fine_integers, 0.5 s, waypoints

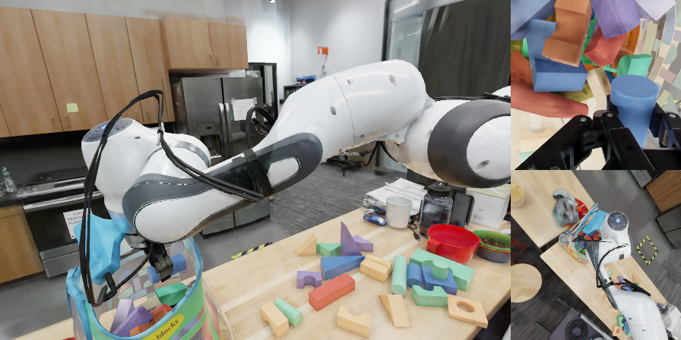R 565 553 235, 28 -13 -95, 96 7 27, 32. Camera 59 635 585, 79 -55 -28, -59 -81 -7
56531,55283,23507,19582,20623,1428,3161

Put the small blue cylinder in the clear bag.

58575,55108,17726,19828,20409,1617,47
